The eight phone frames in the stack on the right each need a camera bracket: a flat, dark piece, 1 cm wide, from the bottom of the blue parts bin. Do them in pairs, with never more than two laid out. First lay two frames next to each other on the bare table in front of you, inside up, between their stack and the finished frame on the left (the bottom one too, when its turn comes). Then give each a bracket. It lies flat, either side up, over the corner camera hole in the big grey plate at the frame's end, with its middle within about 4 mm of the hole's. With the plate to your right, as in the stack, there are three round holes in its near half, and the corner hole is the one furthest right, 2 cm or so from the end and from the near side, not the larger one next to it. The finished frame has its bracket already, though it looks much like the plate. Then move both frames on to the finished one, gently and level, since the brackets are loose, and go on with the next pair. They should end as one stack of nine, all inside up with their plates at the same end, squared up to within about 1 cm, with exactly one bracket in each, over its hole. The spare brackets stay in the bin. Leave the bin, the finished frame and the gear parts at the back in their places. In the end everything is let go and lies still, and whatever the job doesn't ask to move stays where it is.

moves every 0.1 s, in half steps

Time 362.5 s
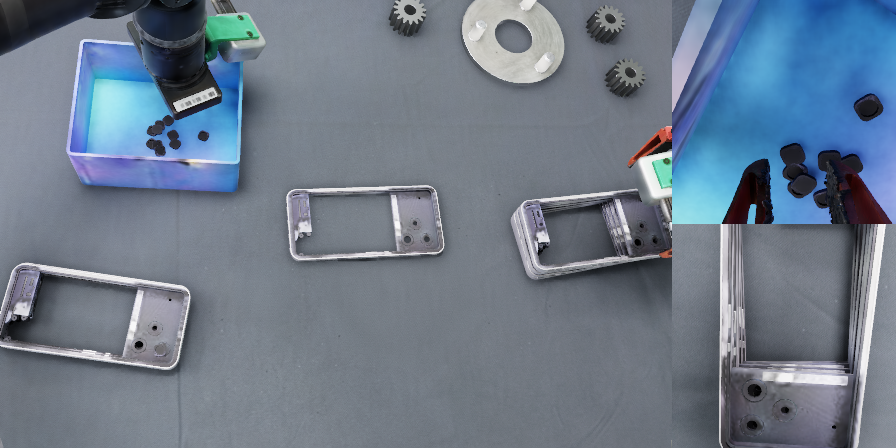C568 R612649315481598497481499598093 L487664341499600500551501414021

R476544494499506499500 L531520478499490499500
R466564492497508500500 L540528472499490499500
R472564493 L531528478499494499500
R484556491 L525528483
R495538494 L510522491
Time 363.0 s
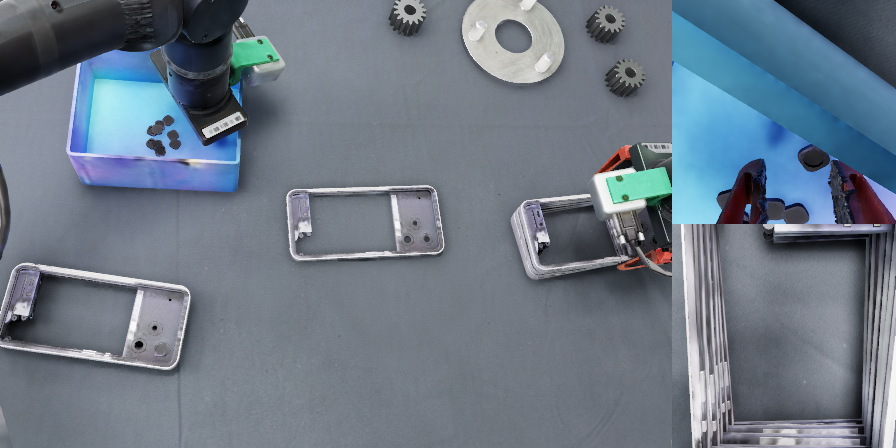C568 R607660314481598497484500599093 L493670338500600500556500417023

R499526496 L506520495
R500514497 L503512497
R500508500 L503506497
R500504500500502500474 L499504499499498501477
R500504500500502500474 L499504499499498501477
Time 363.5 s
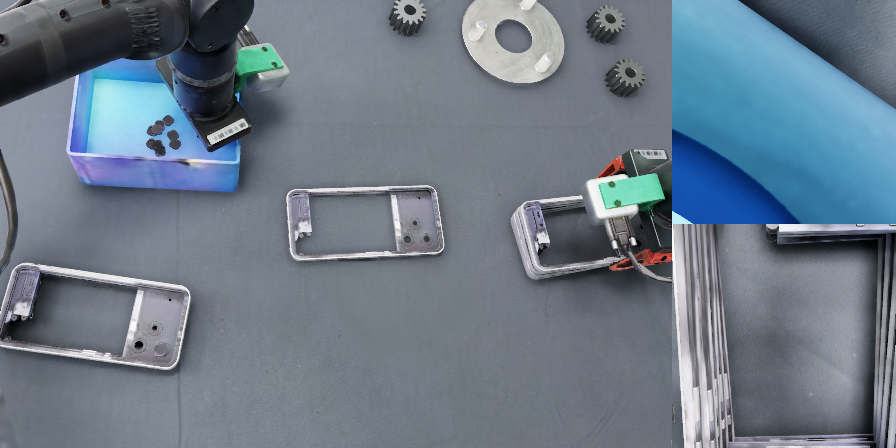C568 R607662313481598496484501599083 L494671337500600500555500417011

R501504501501500499485 L499504499500498500490
R501504501501500499489 L500502497500498500492
R500504500500500500489 L497502497499498501492
R501502499500500500489 L497502497499500501492
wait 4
R499486499
R497470497
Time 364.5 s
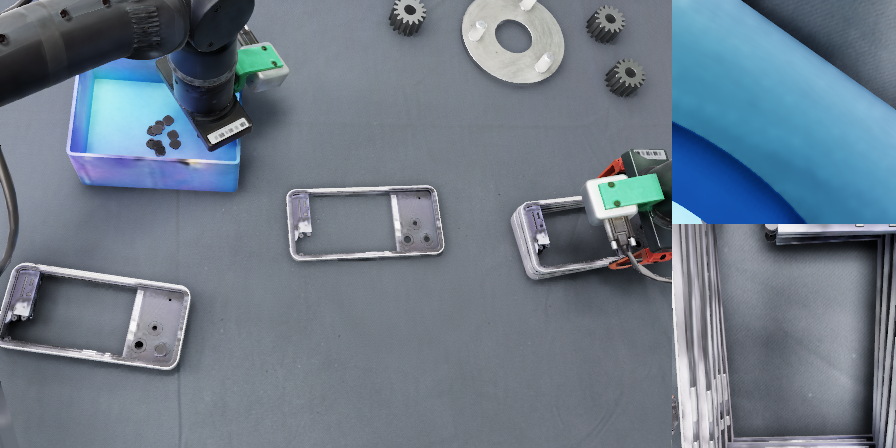C568 R607662313481598497484500599080 L494671337500600500556500417009

R472462487
R449460479501502499490
R411470470503502500490
R379480461
R361488450500496503490
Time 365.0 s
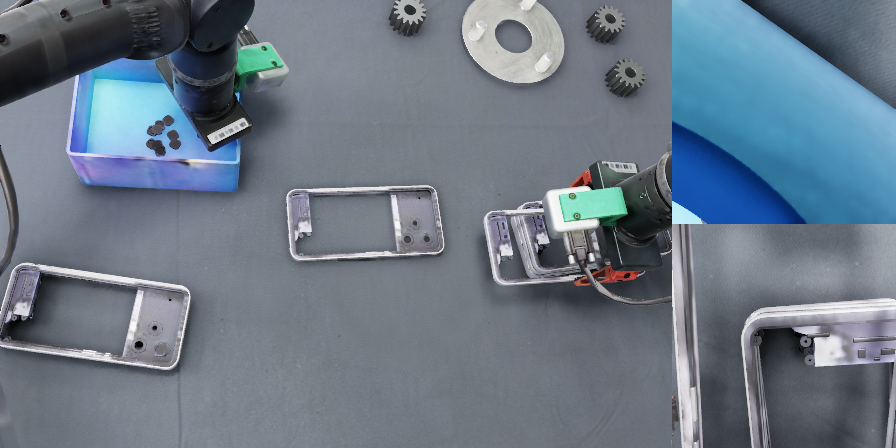C568 R591657306482598498491500600080 L494671337500600500556500417009

R357490445499496501490
R357492443499496501490
R356494441500496503490
R359496438500496503490
R360498437499496501490
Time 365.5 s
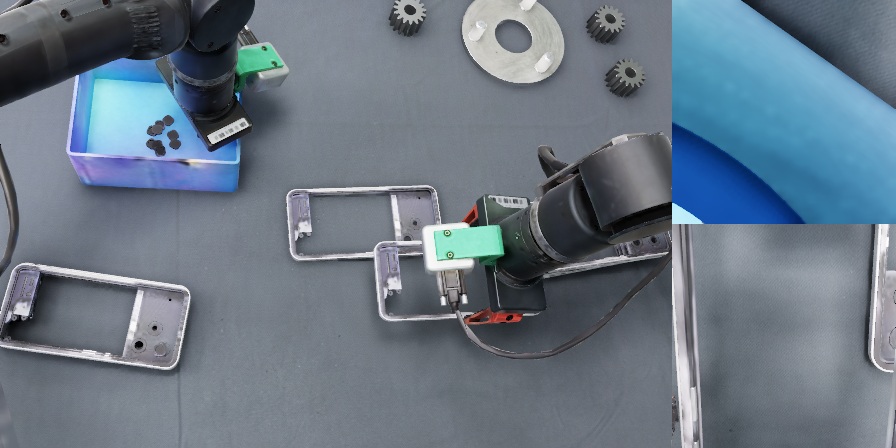C568 R560657295481598499494500600080 L494671337500600500556500417009

R387526448
R410552460500496500490
R451560469
R480556478
R496536490
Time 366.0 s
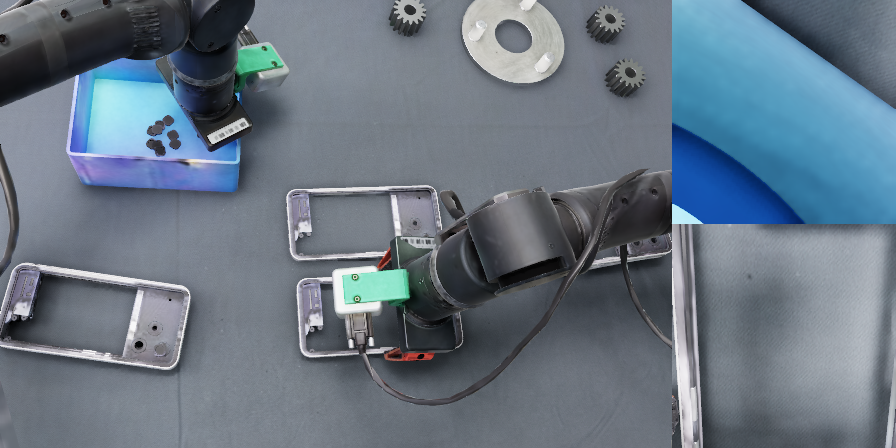C568 R545667288480598499493499600080 L494671337500600500556500417009

R502522496
R503508500
hold
R501500501500500500515
R501500501500500500515
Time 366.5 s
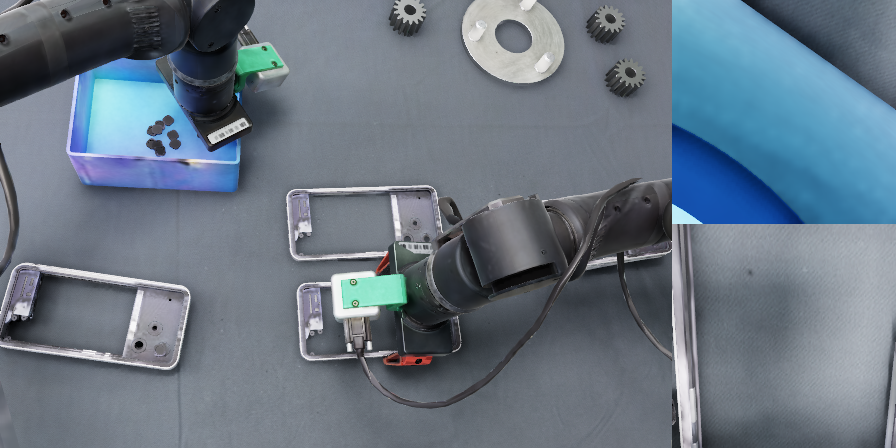C568 R545670288481598499493500600087 L494671337500600500556500417009

R501500501500500500511
R500498503
R500496503
R500496503
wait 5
R500482500 L500490500
R500464500 L500478500
R511426506 L497442503
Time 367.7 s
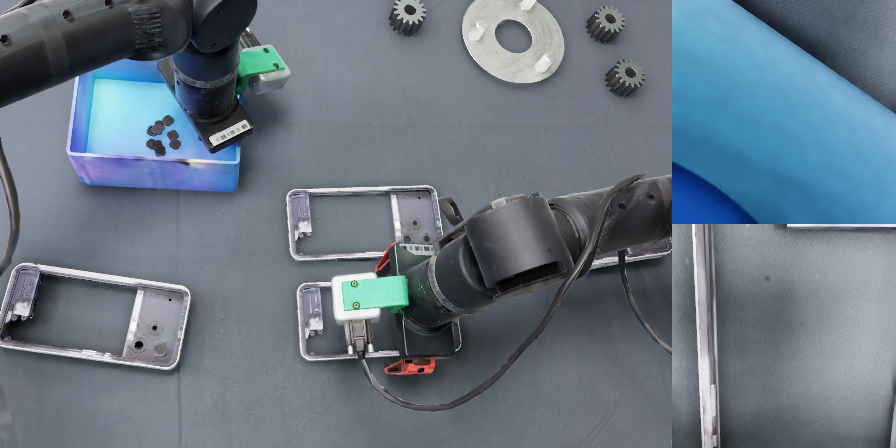C568 R545666286480598497492502600093 L495670336500600498556499417009

R522396515 L495404507
R567414542504496499500 L509382508506506497492
R606446564506496497500 L520382498507510496492
R640476573 L560422471506522492492
R652488571503504497500 L589458452506532489492
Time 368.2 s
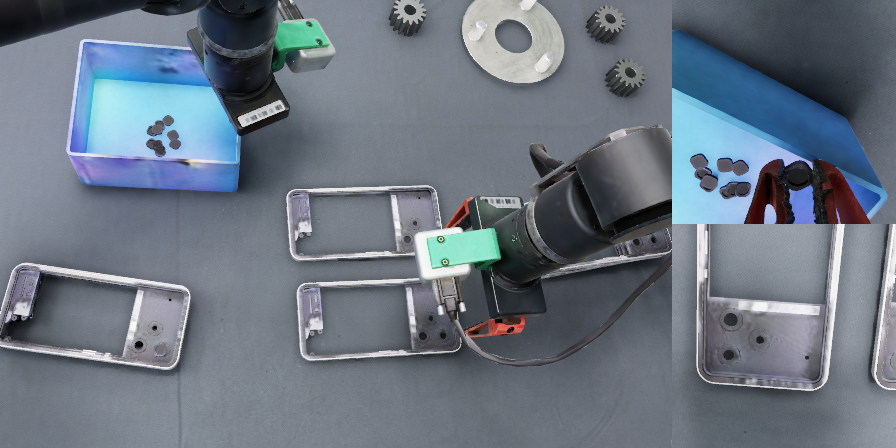C568 R560652293480598497487501599093 L502651332503600500548498413009

R658494568501502499500 L607482439506536486492
R659494567 L611490435506536486492
R658492565502506496500 L618494434506538486492
R657492564502504496500 L620496436508538488492
R638492559500506497500 L615514448506532489492
